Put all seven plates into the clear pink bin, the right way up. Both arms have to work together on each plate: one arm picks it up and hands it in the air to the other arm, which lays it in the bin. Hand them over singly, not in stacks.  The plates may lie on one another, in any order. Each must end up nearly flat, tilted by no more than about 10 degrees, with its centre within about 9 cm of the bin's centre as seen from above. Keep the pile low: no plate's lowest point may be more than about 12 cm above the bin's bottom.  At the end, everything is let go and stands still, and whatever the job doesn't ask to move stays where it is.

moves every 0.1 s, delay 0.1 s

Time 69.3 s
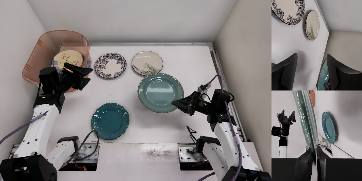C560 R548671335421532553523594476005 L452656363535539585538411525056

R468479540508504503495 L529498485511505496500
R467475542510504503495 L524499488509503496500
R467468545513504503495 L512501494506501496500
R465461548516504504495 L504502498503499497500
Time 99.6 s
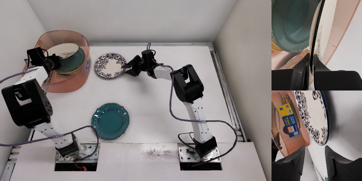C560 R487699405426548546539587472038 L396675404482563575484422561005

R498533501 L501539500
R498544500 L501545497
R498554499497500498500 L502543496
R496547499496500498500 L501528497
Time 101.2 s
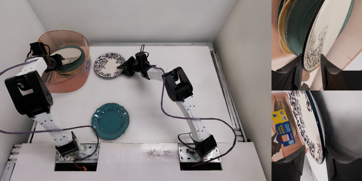C560 R478708410425546547538589474037 L396686405487581557479442579030

R498505501497501499462 L505529477486501498500
R497503501498501499475 L505526480488501498500
R497497502499500500494 L504521483490500498500
R497498502500500500494 L505514479492500498500
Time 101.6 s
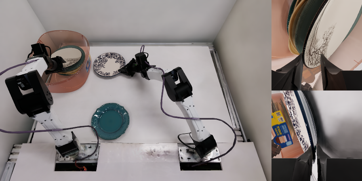C560 R478710410426549546540587472006 L396690402488585551479448583030

R497498501500500500494 L506506476495500498500
R497498501 L507491473497500499500
R497498501 L508472470
R497498501 L507463476501501500500
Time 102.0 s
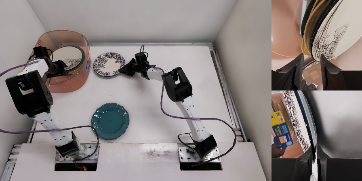C560 R478710410426549546540587472006 L398692396490588546479453586030

R500492501 L506455479504506501500
R502485501 L506458480504511502500
R504481501 L505463482503513501500
R510464500501500502494 L506454484506517502508
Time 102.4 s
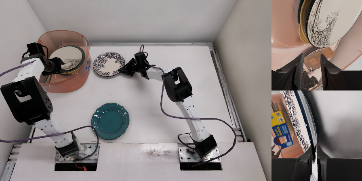C560 R478710410426549546540587471006 L399680392490586550486449585030

R515447500 L508443488509521503508
R520429497502500503494 L518441485512524504510
R522412496503500504494 L527443481514526504505
R518419501506500506494 L526461482510520502506
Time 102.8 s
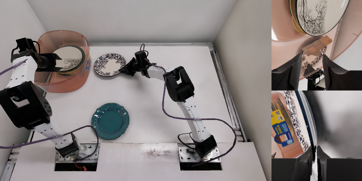C560 R481705407429556543544583465006 L401666390497580560504441580041

R511428506509499508494 L519477486506513500500
R509429500511498509494 L521490485504511499500
R510430491509497508494 L527495482504511499500
R511427487509497508494 L530493480505512499500
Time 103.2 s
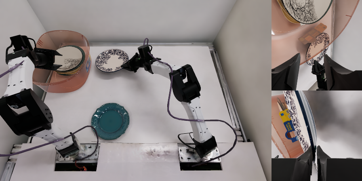C560 R484697407430555545543583465006 L405660388501577564514436576044

R507427493510497509494 L523488485506509499500
R506421489512497510494 L529485487509510500500
R508423481512497510494 L536489485510512500500
R510429470511497509494 L545493479510514500505
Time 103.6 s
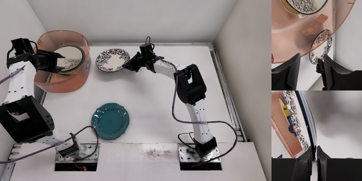C560 R487689403430556544543583464006 L411658383506574567520434572044

R509429466511497509494 L548489479512514500505
R506429466512497510494 L546488481514513500505
R504430467512497510494 L546490481514513500500
R502434467512497510494 L545492482513513499500
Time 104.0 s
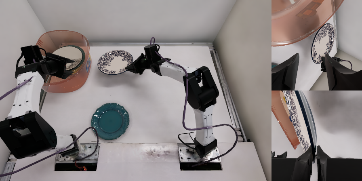C560 R492681392430557544544582463006 L425657376513569571530429563049

R501436467512498509494 L545492482513512499500
R502442472511499509494 L545492482513512498505
R502447477511499509494 L545493481512511498505
R501454488510499509494 L544493482512511497506
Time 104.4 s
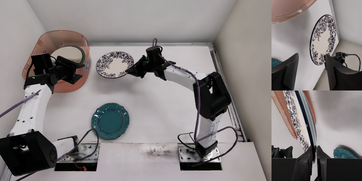C560 R493673381429555543543583466006 L439657370522562576538423551053

R501462495509499508494 L540493484511509497500
R500467500509500507494 L528495489509506497500
R499468501509500507494 L522496491508504497500
R499468501509499507494 L518497493507503497500
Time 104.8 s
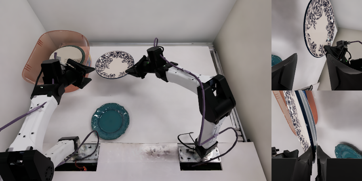C560 R494671379429554544543584466006 L452655364532554578543419539057

R499468500509499508494 L519499493506503497500
R498468500509499508494 L517498493505503497500
R497471501508499507494 L511498496504501497500
R496477503507498506494 L508498497504500497500
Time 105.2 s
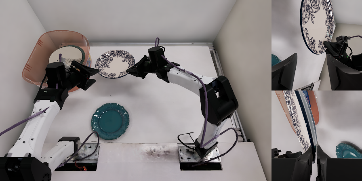C560 R495667379428552546541585468006 L457655362535551579544417534057

R496486504505498504494 L508499497503500498500
R497495503502498502494 L509500496503501498500
R498500502 L509499496503501498500
R499502502 L509500496503501497500
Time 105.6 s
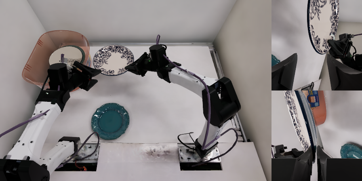C560 R493662379425546547537589473006 L459654361537549579545416531057

R499502502 L508500496503500497500
R499502503 L505500497502500497500
R499502502 L502500499502499498500
R499502502
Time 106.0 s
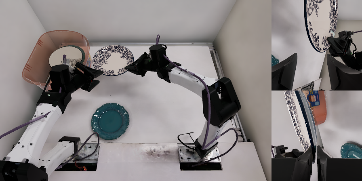C560 R493662379424545547537589473006 L461654360538548579545416529057

R499502502
R499504502
R500505501
R500506501
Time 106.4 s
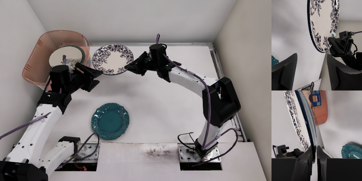C560 R493661379424545547536589474006 L461655360537547580544415529057

R501507500
R500505500
R501503500
hold
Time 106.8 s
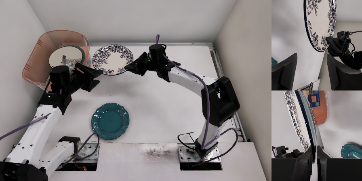C560 R493662379424545547537589473006 L461654360538546581543414528057

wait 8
L502504506498499497500
L504507513496497494500
L506511521494495491500
L507513526492493489500
L507512528493492488500
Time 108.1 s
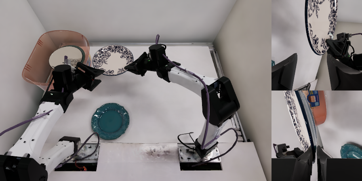C560 R493662379424546547537589473006 L463657363539548579539414533057

L508508528495491487500
L508504527497492488500
L507503525498492489500
L503500519499494492500
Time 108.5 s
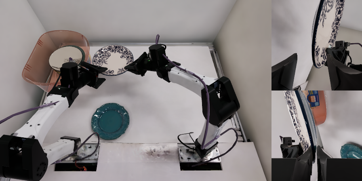C560 R493662379424546547537589473006 L466661370539550577527413542057

L501497513501495495500
L499495508502497497460
L499496506502498498460
L499498505501498499460
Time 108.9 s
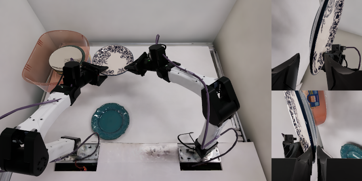C560 R493662379424546547537589473006 L467661373539548579521412543018

L498500504500498499481
L498501503500499500487
L499498503500499500494
L499498503501499500494
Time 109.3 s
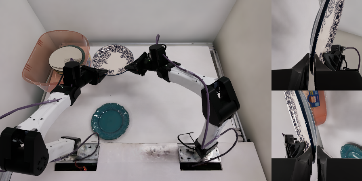C560 R493662379425546547537589474006 L467662373539548579521412543006

L499498503500499500494
R500501499500500500540 L499495503501499499494
R500500499500500500540 L499492503502499499494
R500501499499500500540 L500486502504500499494
R502507498497501498540 L502474502508501497494
R503508497496501498537 L503471503510502498494
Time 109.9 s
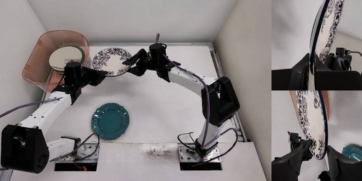C560 R492660380423543548536591477053 L466665373536553577521415548006

R503508497496501498524 L503470503510502497494
R510505493497501498500 L504470503511502497494
R516502489497501498500 L504469504511502497494
R526498482497501498500 L504469504511502497494
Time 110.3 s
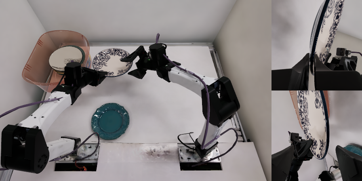C560 R493660380423543548535590476083 L466666372536553576521415549006

R534495478497501498500 L504469504511502497494
R539495476497501498500 L504470504511502498494
R539497475497500497500 L504471504510502498494
R537503471497498496500 L496474507508500498494
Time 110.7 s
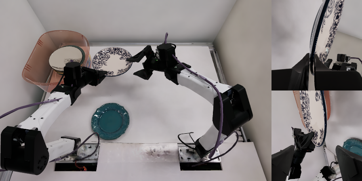C560 R502653375424541550533591476083 L466663372537551578520414546006

R536507469496497496500 L488480510505499499494
R525521465496495496495 L475483514503496499494
R514532462496493496495 L464486517501493500494
R501543461496491497491 L459489518499492501494
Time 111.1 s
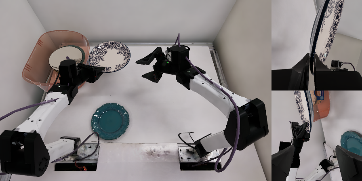C560 R512651365423541549534591476079 L460656376535544583516410541006

R494546463497491497494 L459494518498493502494
R488542465499490499491 L459502517495494502494
R487536465502490500494 L460510516493494502494
R488532467503491501491 L459514516492494502494
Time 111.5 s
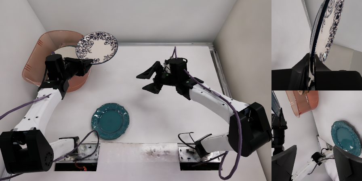C560 R511663355421545541538589474071 L448650381527541587512409539006

R488531468504491501494 L459514515492494501494
R488530468504491501490 L459512516493494501494
R488531468503492501494 L459511516493494501494
R489533468503492501491 L459511516493494501494
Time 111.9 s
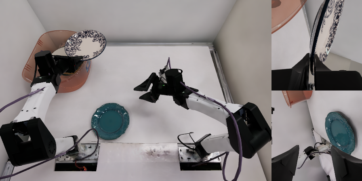C560 R507671345417544535539590478060 L434651387518543588508410543006

R489534469502492501494 L459512516493495500494
R489536470502493500490 L458514515493494500494
R489538471501494500494 L458515515493494500494
R490541469500494500491 L459515515493494499494
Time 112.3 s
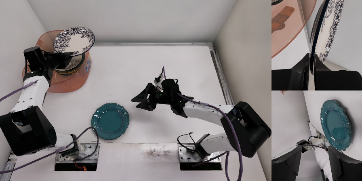C560 R503680334413542526539591485048 L418651393508545589504411544006

R491540470500494500494 L459514515493494499494
R491538472500495500491 L459518515492493499494
R491536474501496500495 L460522515491493499494
R493531478501497500493 L464532514488492499494
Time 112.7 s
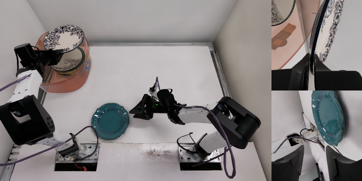C560 R500689325411542519540591487041 L406651398502546589500411546006

R496526482501498500500 L467540513486491499494
R499518490 L476538507486493499494
R501513495 L482539504486493499494
R502511497 L487537501486494499494
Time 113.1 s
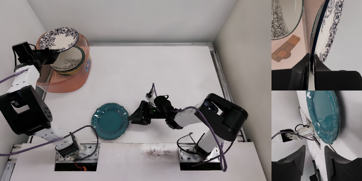C560 R497694320410540516539592490036 L398658402497552586496414552006

R504513498500502498500 L488534501487494499494
R505516496499502496500 L490533501488495499494
R506517496498502496500 L493529500489496499494
R506517496498501495500 L495527499490497499494
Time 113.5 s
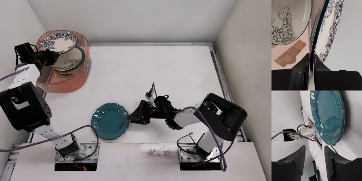C560 R497693320409538517537593491036 L395663403493557582494418557006

R505515496498501496500 L497525499490497499494
R503509498 L497524499491497498494
R502505499 L497525498490497498494
L499526499490497498494
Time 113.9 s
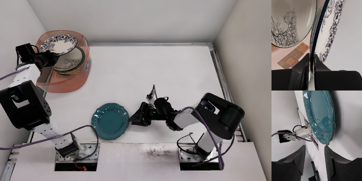C560 R498697319411542517541591489036 L394666403491560580493420559006

L500525498490497498494
L501522498491498498494
L501519498492499498494
L500517498493499498494
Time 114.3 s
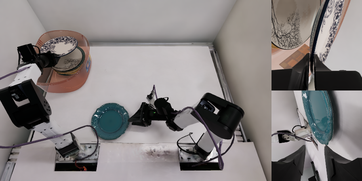C560 R498697319411542517540591489036 L394669404490562578492421561006

L500517498493499498494
L500517498493499498494
L500516497494499498494
L501512497495499499494
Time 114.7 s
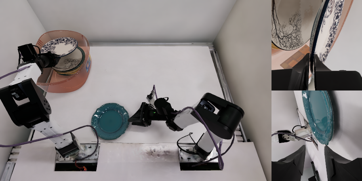C560 R498697319411542517540591489036 L393671404490564576491424564006

L502506497497500499494
L501501499
hold
L500498501
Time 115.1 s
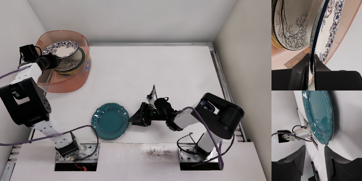C560 R498697319411542517540591489036 L394673403490567573490426566006

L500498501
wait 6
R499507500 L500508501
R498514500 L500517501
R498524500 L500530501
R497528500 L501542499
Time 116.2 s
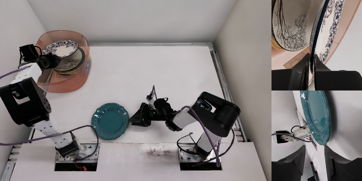C560 R498701319411543517542590488036 L393674404490565575491424565006

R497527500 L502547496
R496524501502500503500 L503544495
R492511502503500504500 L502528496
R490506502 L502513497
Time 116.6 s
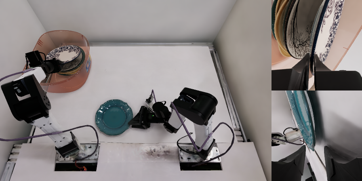C560 R497709319411542516540591489035 L394685403491568573490426567006

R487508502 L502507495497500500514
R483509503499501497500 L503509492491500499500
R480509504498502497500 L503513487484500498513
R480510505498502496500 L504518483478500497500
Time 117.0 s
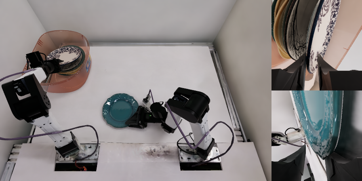C560 R493709320409538517537592492035 L393684405490567574490425566019

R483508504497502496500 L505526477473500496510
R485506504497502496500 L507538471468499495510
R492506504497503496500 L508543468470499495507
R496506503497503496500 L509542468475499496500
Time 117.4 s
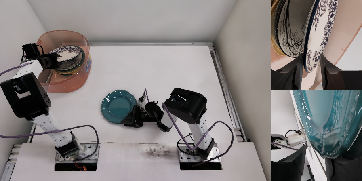C560 R487709320409538516538592492035 L392681406492575566489434574030

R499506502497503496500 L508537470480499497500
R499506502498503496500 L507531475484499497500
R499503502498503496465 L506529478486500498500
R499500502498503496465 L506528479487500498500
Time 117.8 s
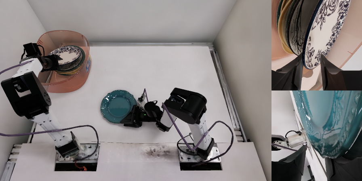C560 R487709320410539516539592491029 L393683404492579561488438578030

R498497502498502498477 L506526480488500498500
R499497502499502498494 L506523482489500498500
R500497503500501499494 L506516479491500498500
R500497503500501499494 L506508476494500498500
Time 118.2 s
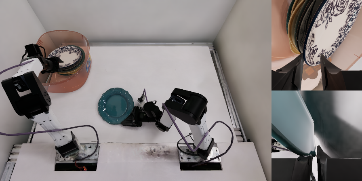C560 R487710320410541516540591490006 L394687401492583555488444582030

R500498503 L506491472497500498500
R500498502 L505472469500501499500
R500498502 L505463474
R502491503 L504454479505506501505
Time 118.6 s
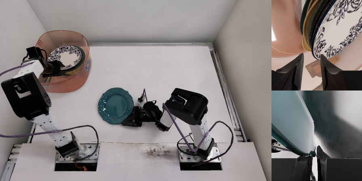C560 R486709320411542516540591489006 L396685394493585552489447584030

R504484504501501501494 L504455482505510502505
R505480504 L505461483505513501500
R508465503502500504494 L508451486508517502505
R513453503502500505494 L511440488513521503505
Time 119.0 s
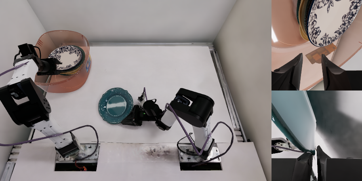C560 R487706321411543517542590488006 L396678391496583555496445583035

R516446504502499506494 L519442487514521504507
R513440506503498508494 L525450485515520503500
R510446505503497509494 L529461483513517502500
R509451507502495508495 L533474481511515501500
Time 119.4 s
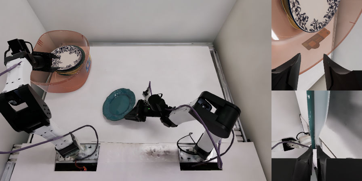C560 R492693324412543522540590486006 L400663389503576565513435575042

R507450512503495509494 L537483480510514500500
R503451514504494509495 L533488484510512500500
R499453523506494510495 L537487485512512500506
R497456528506494510495 L540485485514512500506
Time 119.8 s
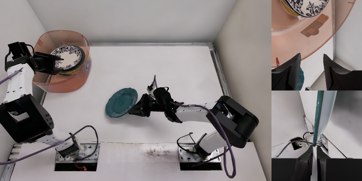C560 R497685329412543522540590483003 L409660383509572569521431569042

R497465534505494509500 L544487483515512500506
R500482534502495505500 L547486482515512500500
R501496533499495502500 L546486483516512500500
R500500500500500500500 L500500500500500500500
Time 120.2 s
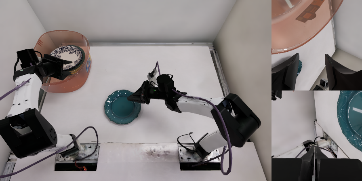C560 R496672344409533526532594490000 L424659376518564575530424558049

R500500500 L500500500500500500500
R500498494 L493502504
R498496500 L501501496
R498498501 L501499495
